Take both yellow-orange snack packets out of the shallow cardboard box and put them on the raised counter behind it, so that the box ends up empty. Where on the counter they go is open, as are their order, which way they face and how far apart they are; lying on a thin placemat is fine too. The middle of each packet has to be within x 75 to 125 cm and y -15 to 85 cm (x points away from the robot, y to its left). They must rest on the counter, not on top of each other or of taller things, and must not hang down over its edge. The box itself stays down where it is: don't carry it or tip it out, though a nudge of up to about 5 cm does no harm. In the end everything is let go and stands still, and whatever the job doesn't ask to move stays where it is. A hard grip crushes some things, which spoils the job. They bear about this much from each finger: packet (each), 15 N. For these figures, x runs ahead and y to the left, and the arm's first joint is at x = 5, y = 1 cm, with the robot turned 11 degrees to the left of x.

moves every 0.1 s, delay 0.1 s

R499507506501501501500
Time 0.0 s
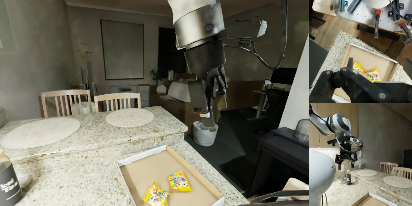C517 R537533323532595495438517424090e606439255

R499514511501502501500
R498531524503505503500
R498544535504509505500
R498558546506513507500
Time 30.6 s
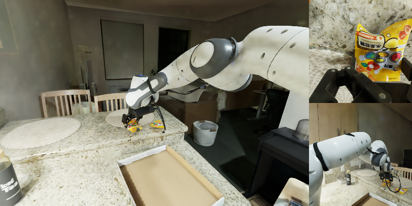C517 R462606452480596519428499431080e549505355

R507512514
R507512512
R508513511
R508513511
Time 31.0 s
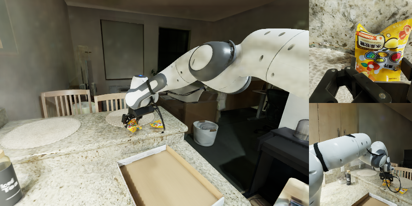C517 R462606453480596520428499431080e549507355

R507512510
R504507509
R501501506
R499498504
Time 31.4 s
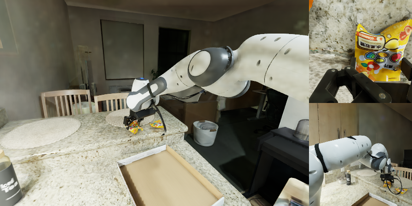C517 R464610455481596520427500432080e548510355

R499497501
R500498500
hold
hold
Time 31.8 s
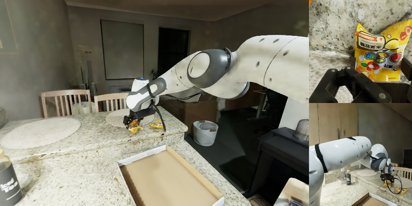C517 R464609456480596521427500432080e548511355

hold
hold
hold
hold
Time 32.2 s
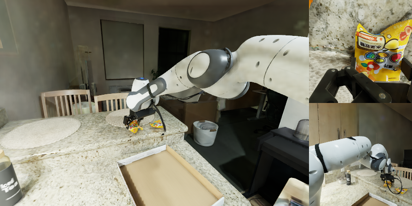C517 R464610456480596521427500432080e548511355

hold
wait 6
R501500499500500500510
R501500499500500500510
R501499499500500500509
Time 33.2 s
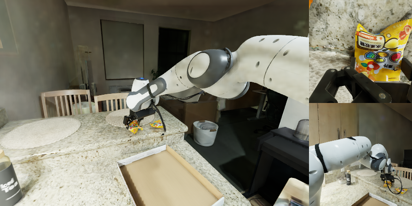C517 R464610456480596521427500432086e548511355

hold
hold
hold
hold
